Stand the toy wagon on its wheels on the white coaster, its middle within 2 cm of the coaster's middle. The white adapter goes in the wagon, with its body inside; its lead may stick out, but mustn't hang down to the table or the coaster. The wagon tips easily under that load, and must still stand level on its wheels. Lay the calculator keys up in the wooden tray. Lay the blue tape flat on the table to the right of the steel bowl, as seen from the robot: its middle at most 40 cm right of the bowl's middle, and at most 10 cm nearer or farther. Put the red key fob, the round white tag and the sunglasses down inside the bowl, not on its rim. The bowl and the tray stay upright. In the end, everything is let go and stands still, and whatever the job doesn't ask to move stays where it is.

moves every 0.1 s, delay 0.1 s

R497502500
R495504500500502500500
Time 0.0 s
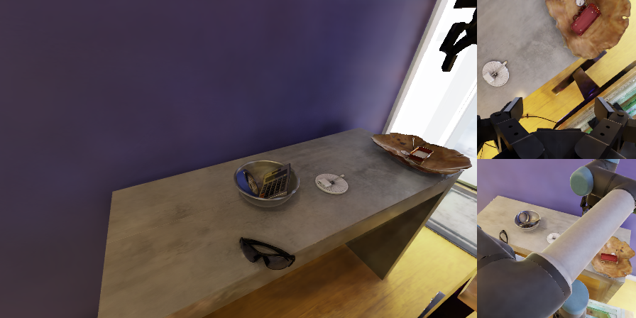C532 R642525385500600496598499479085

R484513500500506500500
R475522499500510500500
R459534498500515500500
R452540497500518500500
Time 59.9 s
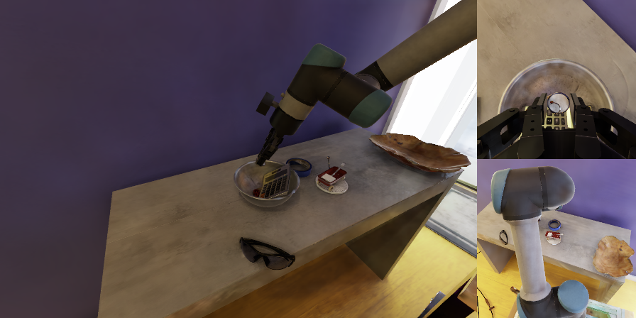C532 R515580375459591511526500597028

R498502499
R500502500
hold
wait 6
R499504500
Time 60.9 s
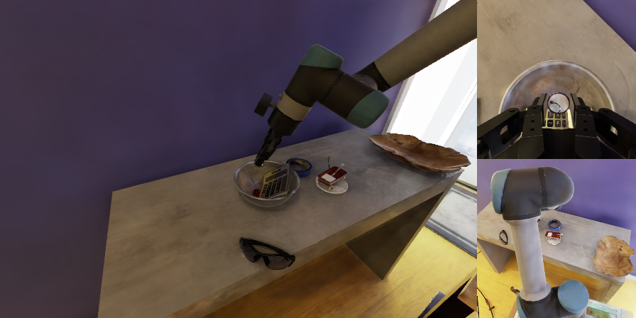C532 R514580375459591511526500597028

R499507500
R497519501
R496528501
R494539501
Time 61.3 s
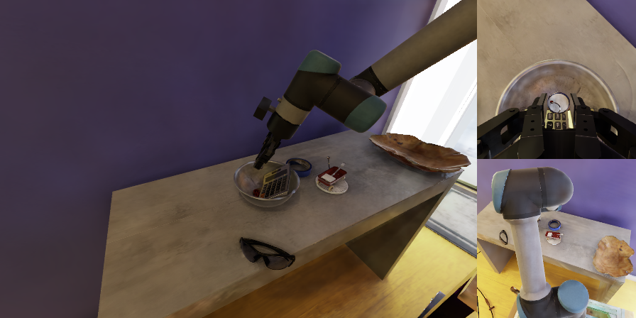C532 R513585375459591511526500597028

R494541501
R494540501
R495536501
R496527501
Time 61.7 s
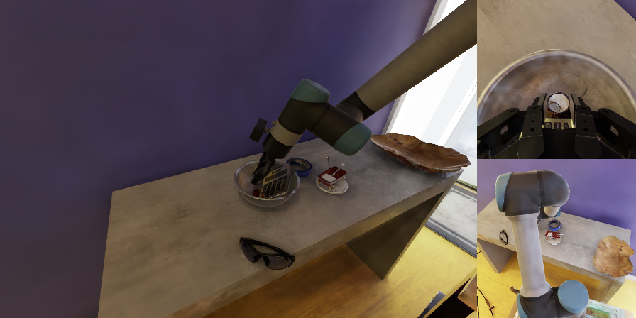C532 R511599375460591511526500597028

R497520501
R498512501
R499508500
R499503500
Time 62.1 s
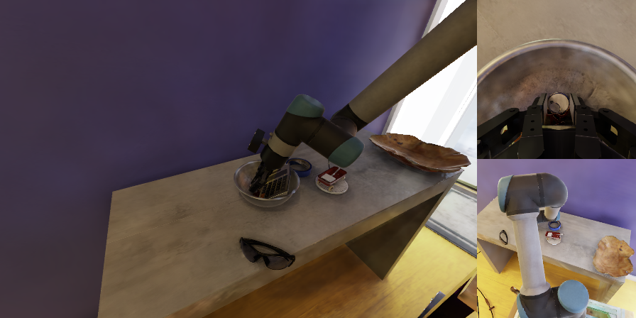C532 R510606376460591511526500597028

hold
hold
hold
R500500500500500500510
R500500500500500500510
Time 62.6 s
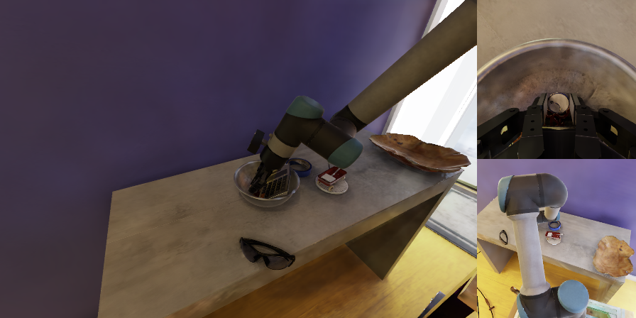C532 R510607376459591511526500597028

R500500500500500500510
hold
hold
hold
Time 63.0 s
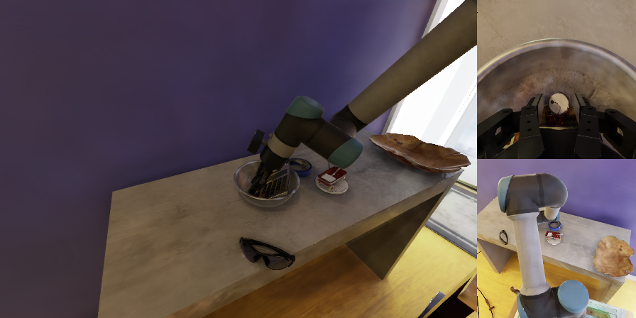C532 R510607376459591511526500597038

R501497500
R501494500
R503480499
R504468499
R507452498
R508447499
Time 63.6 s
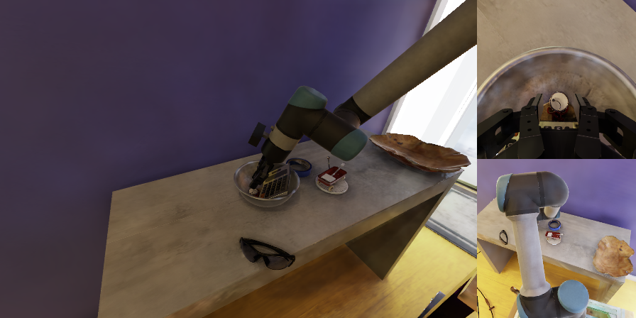C532 R511599375460591511526500597038

R510446497499503500500
R512449497498505500500
R515467494493519499500
R517483493488531498500
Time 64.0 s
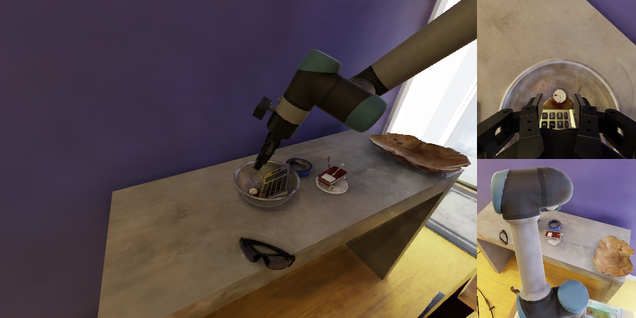C532 R514581374460591511531502595038

R519497491485541497500
R520497490485541498500
R520498488485541498500
R520498488485541498500
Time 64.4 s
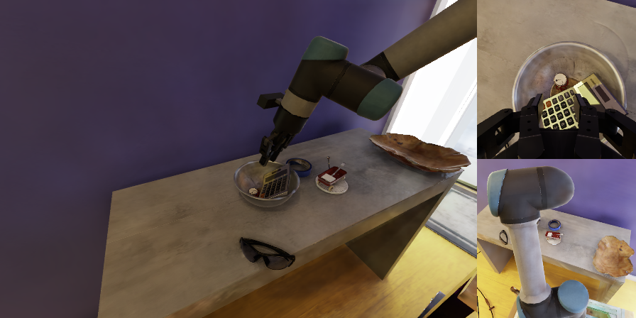C532 R521579371469594512572515568038

R520498488485540497500
R521497489485540497500
R520497489485540497500
R520498489485540498500
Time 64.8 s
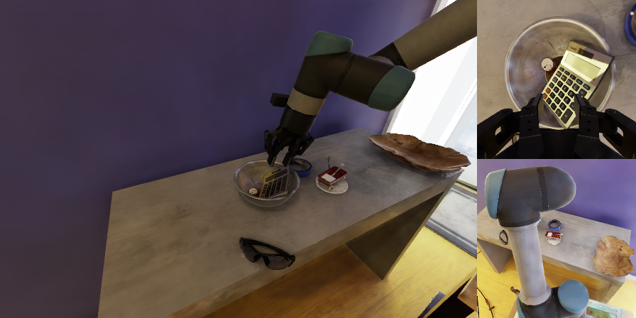C532 R527578367477597507596521519038

R517498490487535498500
R515498492489529499500
R510498495493518499500
R507499497496511500500
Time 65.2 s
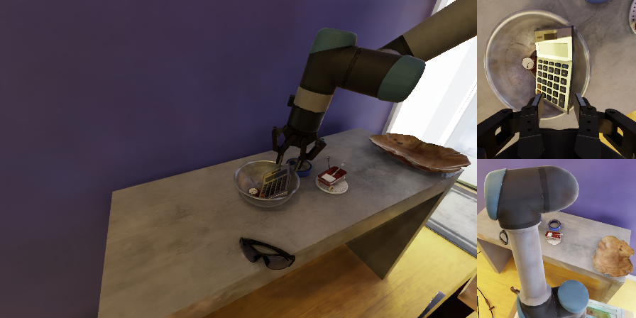C532 R533578364481598501595518475038

R503499499498504500500
R502499499
R501498500
R501498500
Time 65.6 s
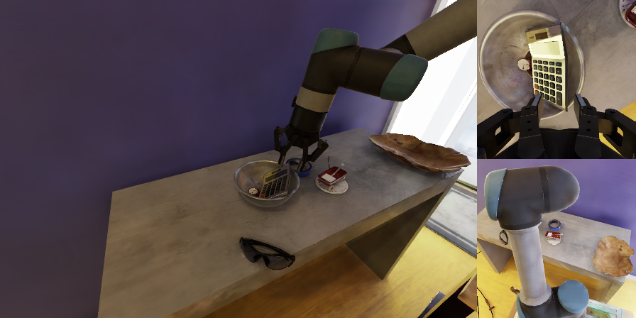C532 R534578363482598499593517469038

R501498500
hold
hold
hold
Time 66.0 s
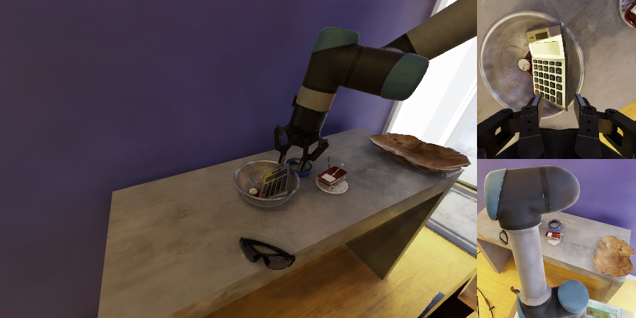C532 R534578363481598499593517468038

hold
R501504502
R500508504
R500520510
R500530514500499500500
R499534515
R499530512499498500500
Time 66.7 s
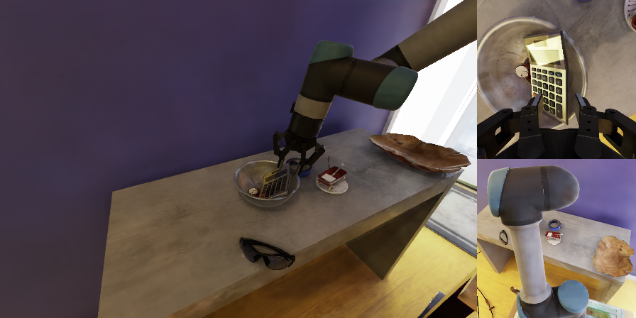C532 R534585367481598499593518469038

R498524506
R498519503
R497514501
R498512500
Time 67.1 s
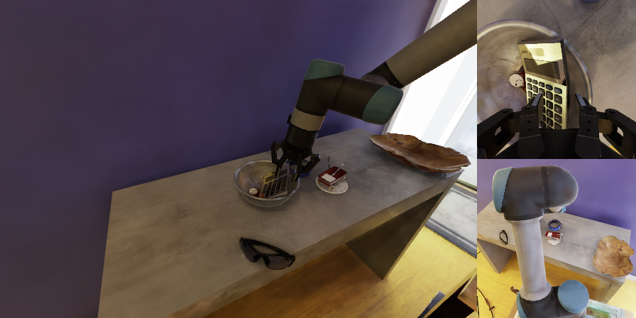C532 R534593369481598498594517470038

R500508500500500499494
R501505499500500499494
R501502499500500500492
R500502499
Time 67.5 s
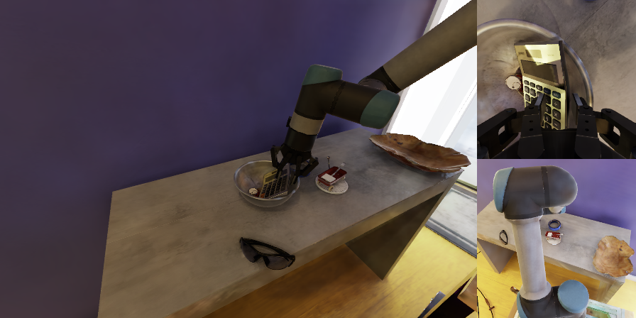C532 R534595369482598498594517470032

R500502499500500500468
R500502500500500499470
R500502500500500499471
R500502500500500500472
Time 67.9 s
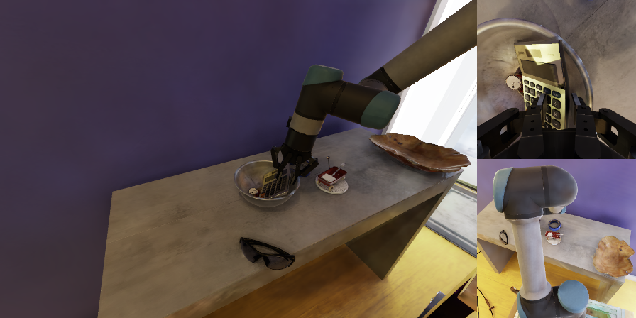C532 R534595369481598498594517470029

R501502499
R501502499
R501502499
R501502499
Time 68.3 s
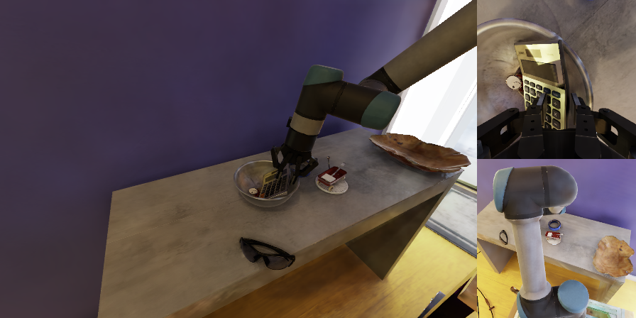C532 R534595369481598498594518470028

R501502499
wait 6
R500501499501500501490
R500500500501500502490
R500497500503501509490
R499494500504501515490
R498489501506502521490
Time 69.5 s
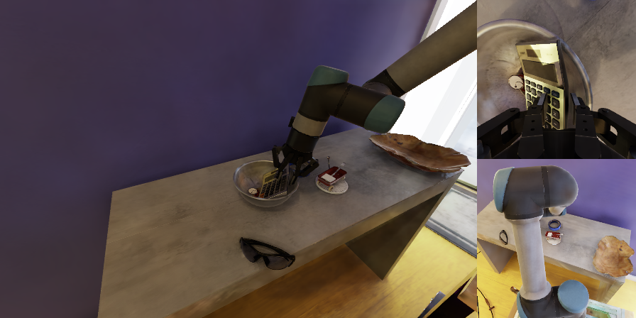C532 R533594369474597501592525470026

R497486502507502522475
R498474501505501515478
R499463501502500506480
R499454501500500501482
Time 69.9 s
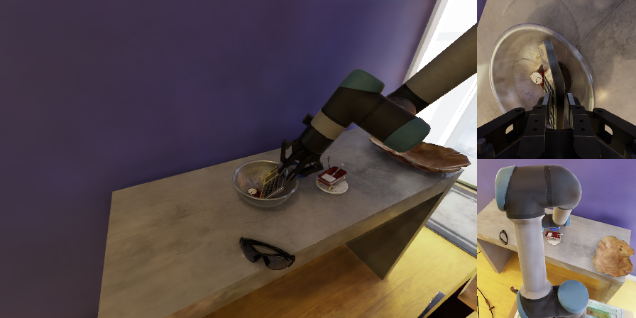C532 R533588369454588508584546471018

R499452502500500501484
R506453505501500502484
R514455508501499502484
R532470515501497504490
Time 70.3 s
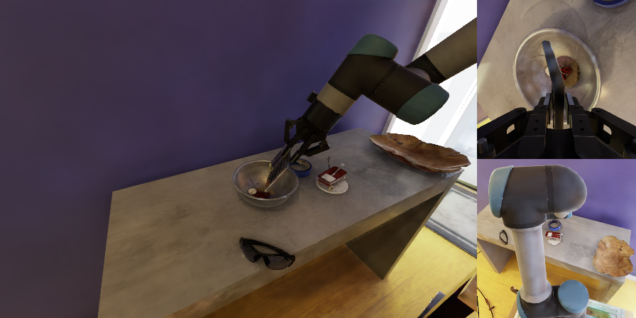C532 R535573370454588507584546471016

R545483519501494505490
R557495524501493506490
R559496524501493506490
R561498525501494506490
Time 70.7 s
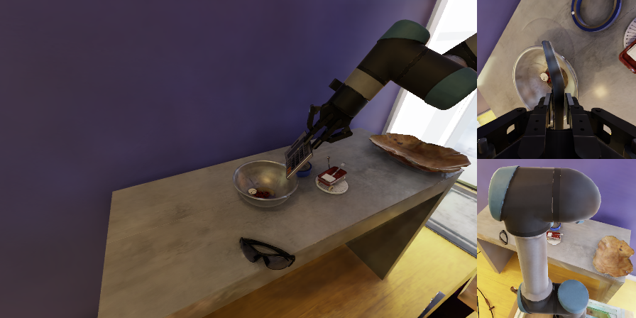C532 R552568376449586504583551477016

R561498524501494506490
R561499524501494506490
R561499524501493506490
R561499525501493506490
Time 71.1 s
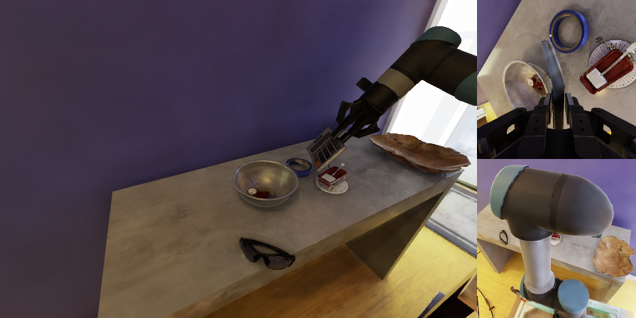C532 R574568385443582500581557483016

R562499525501493506490
R562499524501494506490
R562499524502494505490
R561499524502494505490
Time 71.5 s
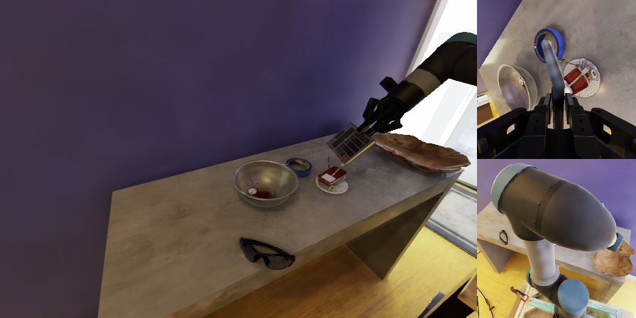C532 R597569393437578495578562490016

R562500524502493505490
R562499525501493506490
R562499526502494506490
R562499526502494506490
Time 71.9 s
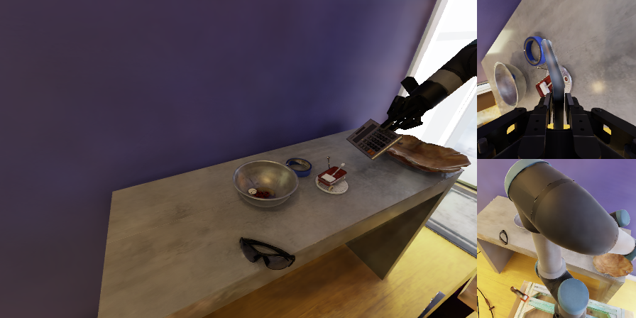C532 R620570401433573490574568497016

R563500526502494505490
R563500526501493505490
R563501526501493505490
R563501525501493505490
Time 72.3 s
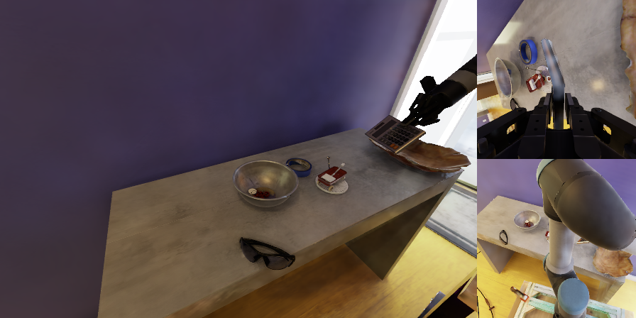C532 R643570410428568485569573503016

R564501525501494505490
R563501525501494505490
R563501525502494505490
R557508522502494504490
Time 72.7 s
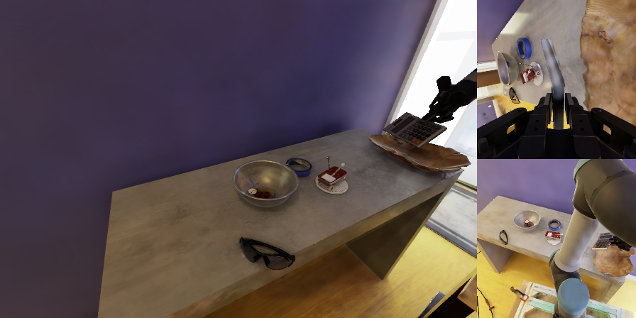C532 R665571418425563479563577509016

R551515520501495504490
R531523513500497502490
R515526507
R503520502
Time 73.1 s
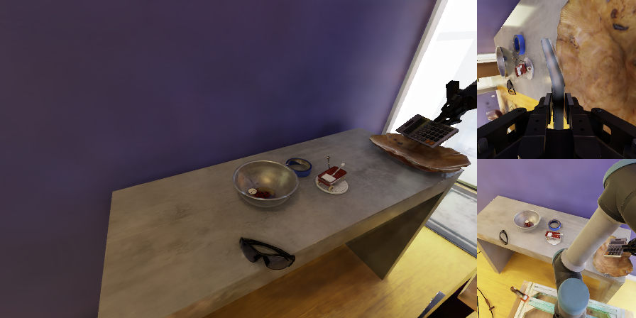C532 R681577424424560476559580513016

R502513501
R501504501
R501502500
hold
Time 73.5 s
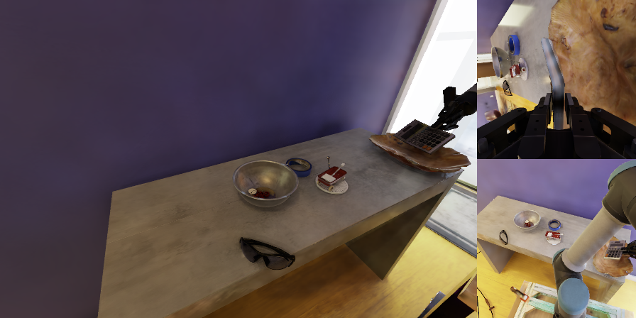C532 R681581424424560476559580513016

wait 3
R501502501
R500505501500500501490
R499514500500500503490
R498522500499500504490
R499525500499500505490
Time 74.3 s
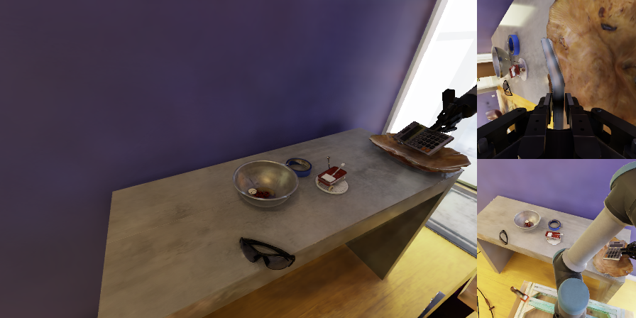C532 R681584424423558475557581513016

R499524500499500505490
R500518501
R500514502
R500509502
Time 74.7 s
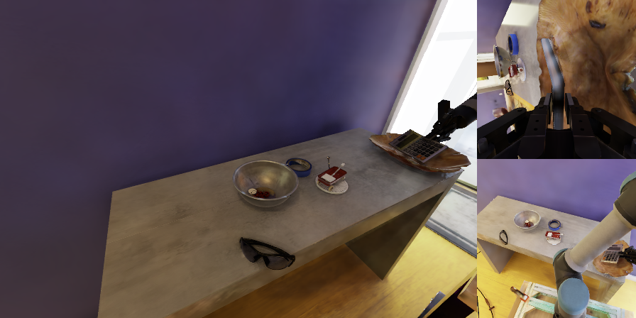C532 R681592424420554475553584512016

R500507501
R500503501
hold
hold
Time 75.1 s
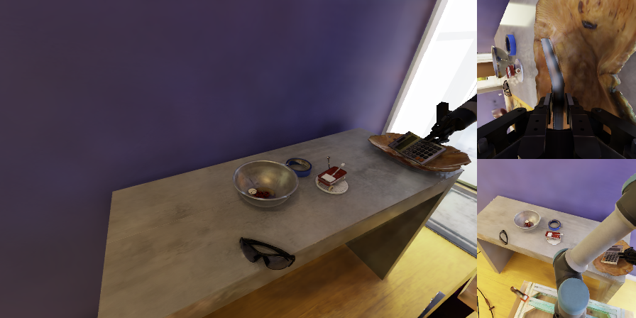C532 R681594424420554475553584512016

hold
R500501500500500500524
R500500500500500500524
R500500500500500500524
R500500500500500500517
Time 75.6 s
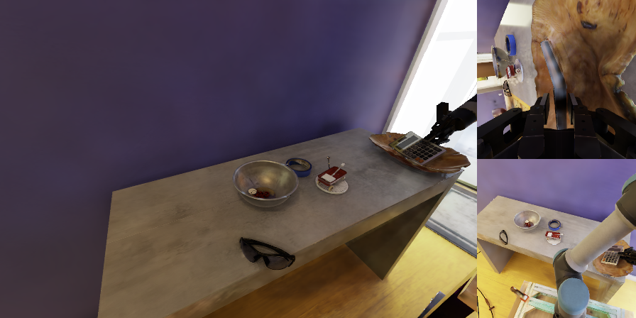C532 R681594424420554475553584512029

R500500500500500500505
hold
hold
R502498501
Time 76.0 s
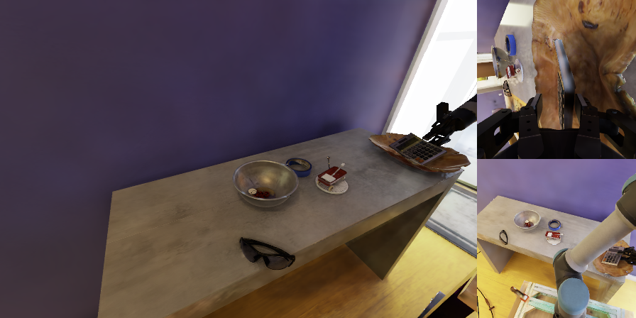C532 R681594424420554475553584512040

R505497502
R511491504
R516486505
R512470503
R505458501
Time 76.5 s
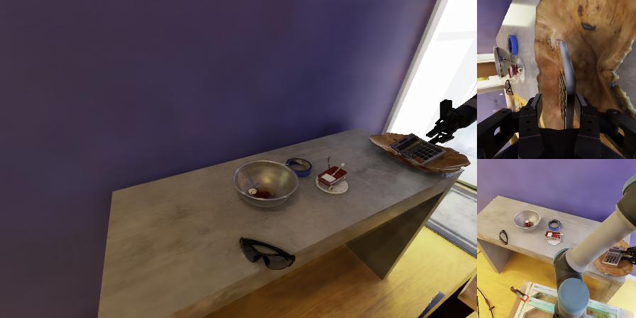C532 R684591425420554475553584512040

R480459487503498496500
R461470474505495493500
R444485462507492491500
R442494461508491492500
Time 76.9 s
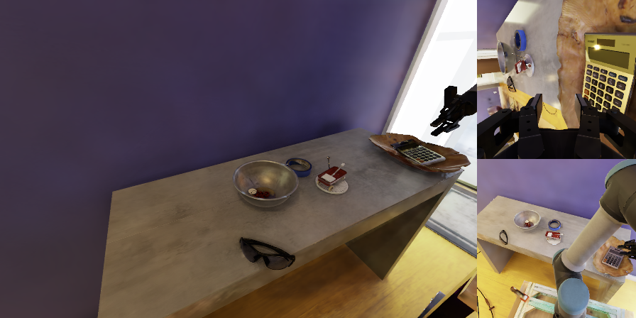C532 R676578419423559474556581517040

R439501459508492492500
R439501459508492492500
R439501459507492491500
R439501460507492492500
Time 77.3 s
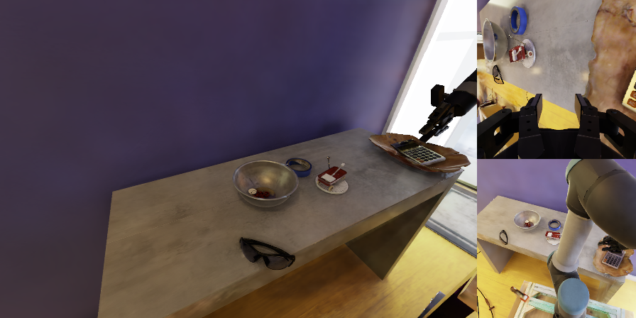C532 R654578404433569472562572530040

R439502459507492492496
R439502459508492492500
R439502459508492491495
R439501459507492492500
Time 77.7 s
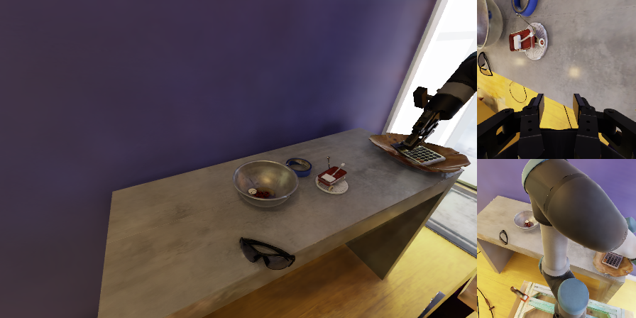C532 R631579389444578473565562543036

R439501458507492492500
R439502458507492492500
R439502458507492492500
R439502459507492492500
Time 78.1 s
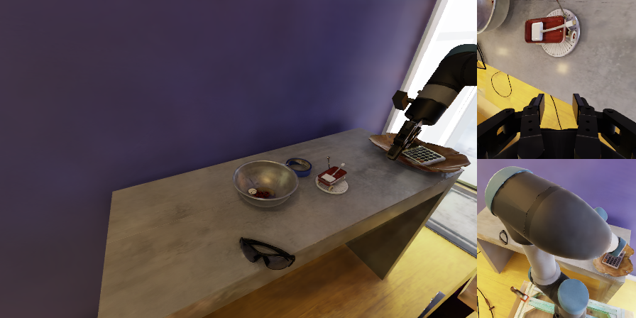C532 R609580375455586475566551555035

R439502458507492492500
R439502459508492491500
R439502459507492492500
R439502460507492492500
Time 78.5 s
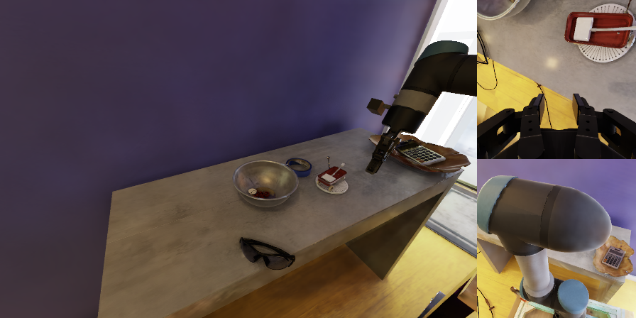C532 R586581359467592479564538566035

R439501460507492492495
R439501460508492492495
R439501460508492492494
R439502460508492492500
